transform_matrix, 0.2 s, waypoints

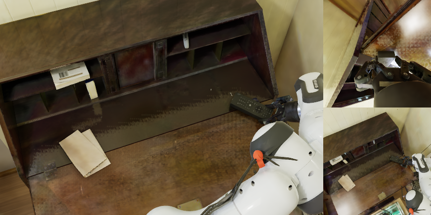R 446 -517 12, 55 45 -70, -69 72 -7, 67. Camera -158 84 1198, 53 -17 -83, -32 -95 -1
matrix: -0.475 -0.688 0.548 0.446 -0.523 0.722 0.454 -0.517 -0.708 -0.071 -0.702 0.012; gripper: 0.067

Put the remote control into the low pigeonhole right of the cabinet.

matrix: -0.480 -0.687 0.545 0.448 -0.539 0.721 0.435 -0.522 -0.692 -0.085 -0.717 0.010; gripper: 0.026
